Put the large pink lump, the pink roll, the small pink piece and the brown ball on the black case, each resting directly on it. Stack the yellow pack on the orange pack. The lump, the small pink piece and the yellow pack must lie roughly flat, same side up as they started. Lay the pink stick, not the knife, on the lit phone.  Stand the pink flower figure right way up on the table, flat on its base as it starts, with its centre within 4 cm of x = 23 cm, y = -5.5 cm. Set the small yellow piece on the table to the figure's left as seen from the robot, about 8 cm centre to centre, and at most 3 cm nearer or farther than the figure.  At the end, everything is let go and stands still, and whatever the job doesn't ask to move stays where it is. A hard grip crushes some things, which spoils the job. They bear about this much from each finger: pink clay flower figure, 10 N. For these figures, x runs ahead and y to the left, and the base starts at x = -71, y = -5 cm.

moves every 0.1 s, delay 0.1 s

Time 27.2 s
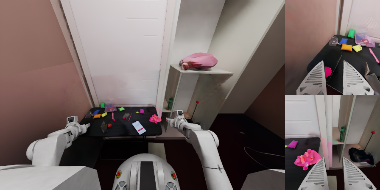C530 R563641388500558581600502498059e552602238 L375639369466563570591503541065e430599232 E500530

L512498538500520501500
L511497537500520501500
L511497536500519502500
L510496536500519502500
L512497538500520501500e461469530
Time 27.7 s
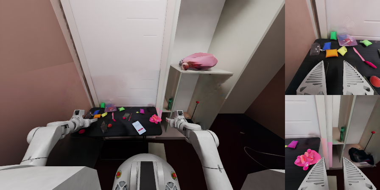C530 R563641388500558581600502498059e552602238 L384639389493563577600503506065e408590241 E500530

L511498540501520501500
L508501539501517501500
L508504539501514501500
L506504534501508502500
L504502529501503502500
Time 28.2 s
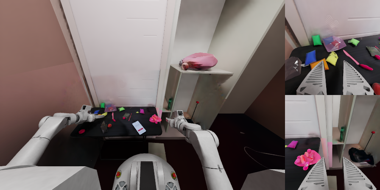C530 R563641388500558581600502498059e552602238 L393643407517564575597503475065e396578258 E500530

L503500517
L500497508
L500498503
hold
hold
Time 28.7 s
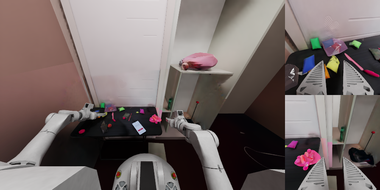C530 R563641388500558581600502498059e552602238 L394643413518563575596504474065e396577264 E500530

hold
hold
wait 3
L501502501500500500470
L501503503500500500470
L501502505501500500487
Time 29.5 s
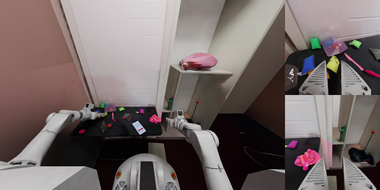C530 R563641388500558581600502498059e552602238 L394644413518563575596504474040e396577265 E500530

L501501506
L501502505
L500500504
L500500504
L500501505
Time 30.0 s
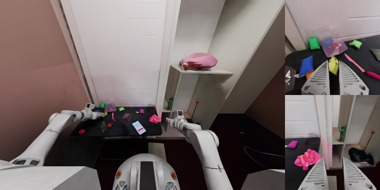C530 R563641388500558581600502498059e552602238 L395646415518563575596504473034e397577267 E500530

L500502506
L500501506
L500501506
L500500505
L499501503
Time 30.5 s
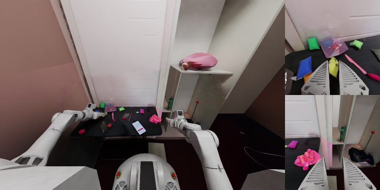C530 R563641388500558581600502498059e552602238 L396647417518563575596504473034e398577269 E500530

L499501501
L499502500
L499503500
L499504500
L499504500
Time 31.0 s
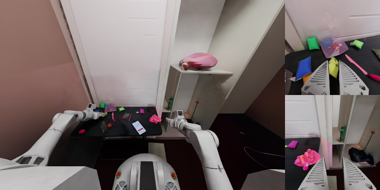C530 R563641388500558581600502498059e552602238 L396648418518563576596504473034e398577270 E500530

L498503500
L498504500
L499504500
L500500500
L500500500
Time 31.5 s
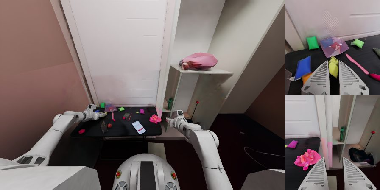C530 R563641388500558581600502498059e552602238 L396649418518562576596504473034e399577270 E500530

hold
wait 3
L499502500500500500494
L499504500499500500494
L502503498500494500500
L505502495500489500500
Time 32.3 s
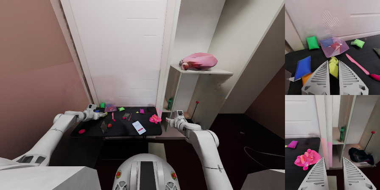C530 R563641388500558581600502498059e552602238 L395649419517563576597505475031e400578270 E500530

L511504492499485499500
L512504492499483498500
L513504493500481498500
L513504494500480498500
L513504494500479498500
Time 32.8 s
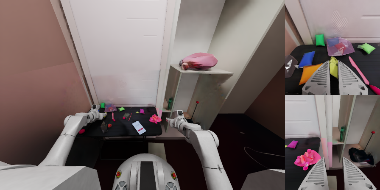C530 R563641388500558581600502498059e552602238 L396649416492562578600506506028e412590265 E500530

L512504494500479498500
L512503495500480498500
L511503496500481497500
L510503498500484497500
L509502499500487498500
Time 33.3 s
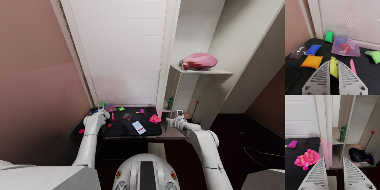C530 R563641388500558581600502498059e552602238 L398649412465562570591505541028e435600267 E500530

L507502500500493499500
L505502500
L502495500
L501488500
L501489498500508499534
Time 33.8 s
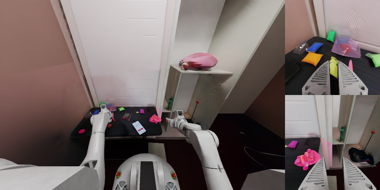C530 R563641388500558581600502498059e552602238 L400649411459563566587505549028e441600269 E500530

L500493496501516499534
L495498491500519501519
L494500489499519501500
L494499489499519501500
L494499489500519501500
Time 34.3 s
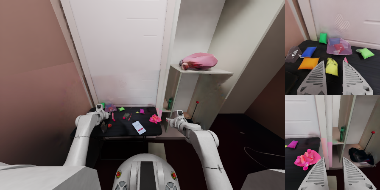C530 R563641388500558581600502498059e552602238 L402646410482563575598503522061e426598263 E500530

L494499493500511501500
L493500496500503501500
hold
hold
hold
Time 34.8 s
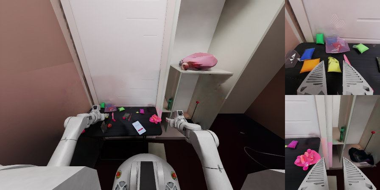C530 R563641388500558581600502498059e552602238 L401645409491563577600504509061e415594259 E500530

hold
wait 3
L500502501
L500504502500498500500
L500504503
L501503505500498500500
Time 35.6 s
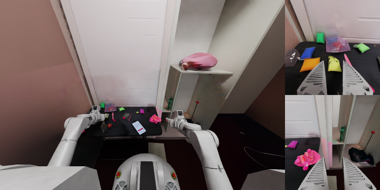C530 R563641388500558581600502498059e552602238 L401647409490563577599503510061e415594259 E500530

L499503505
L501503505500498501500
L500502504500497501500
L501502505
L500503505501498500500
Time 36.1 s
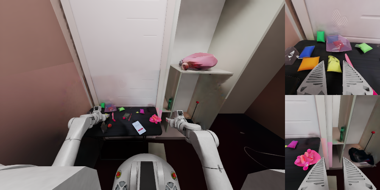C530 R563641388500558581600502498059e552602238 L401649410488563576599503513061e418595260 E500530

L499503505
L500503504500498501500
L500502504500497501500
L501501504
L501501503
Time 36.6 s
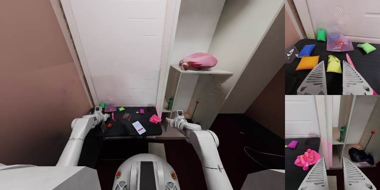C530 R563641388500558581600502498059e552602238 L400651411485563576599503517061e420596261 E500530

L500500502
L500500502
L500500500
hold
hold
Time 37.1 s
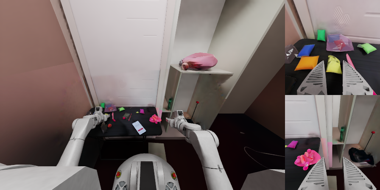C530 R563641388500558581600502498059e552602238 L400652412485563576598503517061e420596262 E500530

hold
L500500500500500500460
L500500500500500500460
L500500500500500500460
L500500500500500500463
L500500500500500500463
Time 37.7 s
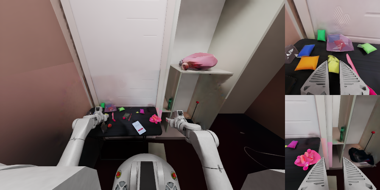C530 R563641388500558581600502498059e552602238 L400652412485563576598503517038e420596262 E500530

L500500500500500500463
L499489500
L498479500
L495472501
L495471502
L497481502
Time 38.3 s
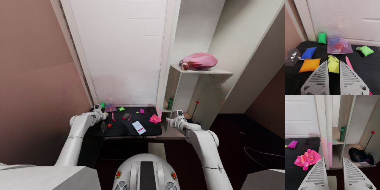C530 R563641388500558581600502498059e552602238 L400645411485563576598504517038e420596262 E500530

L499491502
L499496502
L499497502
L499497501
L499498501
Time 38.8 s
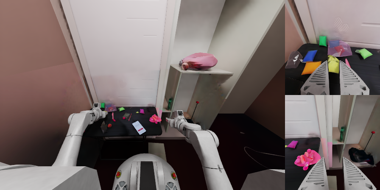C530 R563641388500558581600502498059e552602238 L399642411485563576598503517038e419595263 E500530

hold
hold
hold
hold
L483499497499494500490
L467498495499488500490
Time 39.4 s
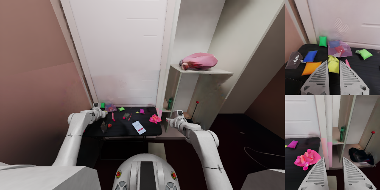C530 R563641388500558581600502498059e552602238 L398642411483563576598503519038e420595263 E500530

L464498496500485500490
L465499496500484500490
L474503497500489500490
L482507499500494500490
L489510500501497500490
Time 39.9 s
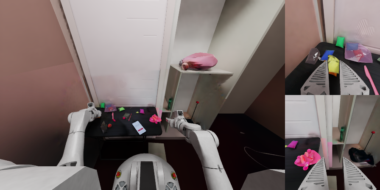C530 R563641388500558581600502498059e552602238 L381642408467564570592504540038e425597267 E500530

L496510500
L499508499
L500507498
L500504499499500501524
L501503499499500501524
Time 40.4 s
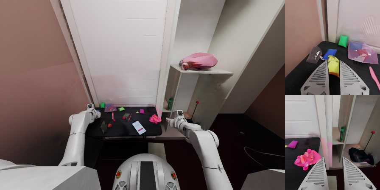C530 R563641388500558581600502498059e552602238 L379645408466563570591503542038e426597267 E500530

L501501499500500500522
L501500500500500500505
hold
hold
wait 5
L505485495500500500478
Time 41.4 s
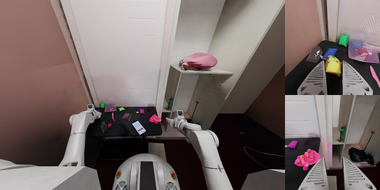C530 R563641388500558581600502498059e552602238 L379646408465563569591504542059e427597267 E500530

L510470489500499500478
L530473484500495500490
L550484480500493499500
L565497480500491498500
L564503480500489499500
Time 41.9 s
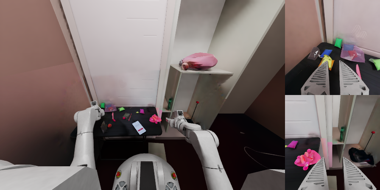C530 R563641388500558581600502498059e552602238 L393635402459563567587505549035e439600266 E500530

L563506483500490498500
L557507482500491498500e541500487
L548511483500492499500e526499485
L540517484500494499500
L532518486499497499500
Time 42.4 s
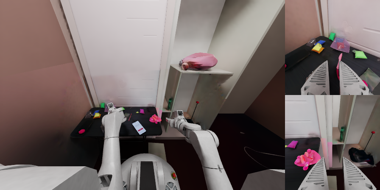C530 R563641388500558581600502498059e552602238 L421636393450562560579504562035e462602261 E500530

L525517487
L513511492
L503506495e496501497
L499503497e494501499
L499502498
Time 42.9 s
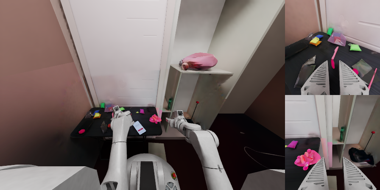C530 R563641388500558581600502498059e552602238 L430640390449563559577504563035e466601258 E500530

L500502498
L500503498
L500502499
hold
hold
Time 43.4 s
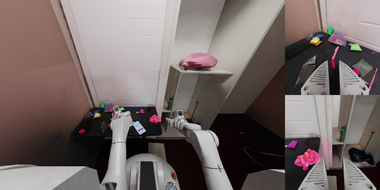C530 R563641388500558581600502498059e552602238 L430641389449563558577504563035e465602258 E500530

L498503502
L497506504500499500500
L494510508
L492512511
L492513512e484502507
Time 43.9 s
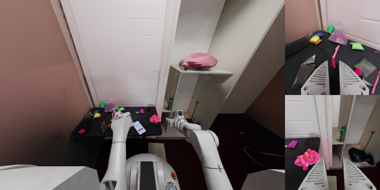C530 R563641388500558581600502498059e552602238 L428645391448564558577505564035e464602259 E500530

L493512511e483502507
L491508509
L494506508
L496504506
L497502505
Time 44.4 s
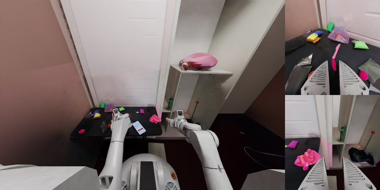C530 R563641388500558581600502498059e552602238 L426651394448563558577505564035e459602261 E500530

L498500504501500500465
L499498503501500500465
L500498502501500500485
L500498502501500500489
L500498501500500500489
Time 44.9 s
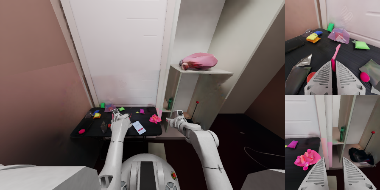C530 R563641388500558581600502498059e552602238 L425651395448563558577504564012e459602262 E500530

L501499501500500500489
L499486501
L498473500
L497467500
L498469500
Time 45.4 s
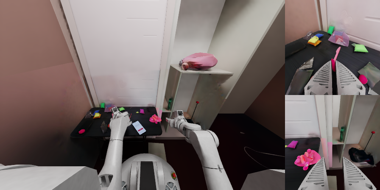C530 R563641388500558581600502498059e552602238 L424645395448563558577504564012e459602262 E500530

L499481500
L499493500
hold
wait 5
L485500494
L470500489500501500490
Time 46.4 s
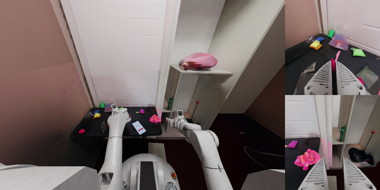C530 R563641388500558581600502498059e552602238 L423639395448563558577504564012e459602263 E500530

L454501481500503500490
L446501477500504500490
L441501475499504501490
L441501475499505501490
L443501476499505501490
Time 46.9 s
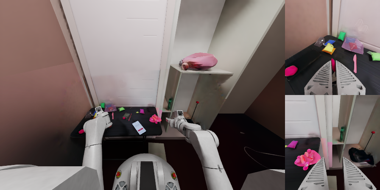C530 R563641388500558581600502498059e552602238 L398639386452563561580502560012e446603254 E500530

L444501476499504502490
L450501478500503502490
L455502480499503501490
L464506484
L469511486
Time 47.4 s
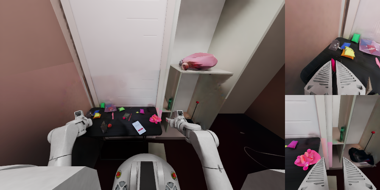C530 R563641388500558581600502498059e552602238 L372639376455563563583503556012e429601243 E500530

L482517491e484493485
L491520495e489495487
L496518497
L499514498
L500509499
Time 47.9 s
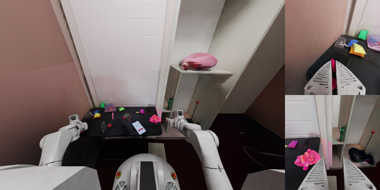C530 R563641388500558581600502498059e552602238 L365646374455563563583503556012e423598239 E500530

L500506498
L500504499500501501518
L500503499500501501518
L500502498500500500515
L500502499
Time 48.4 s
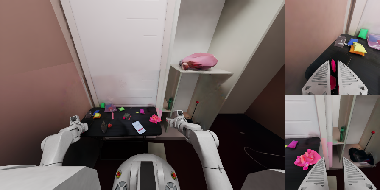C530 R563641388500558581600502498059e552602238 L365647374455563564583503555026e423598238 E500530

L500502499
hold
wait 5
L507483496500502500515
L514466493500504500515
L535471502500512500509
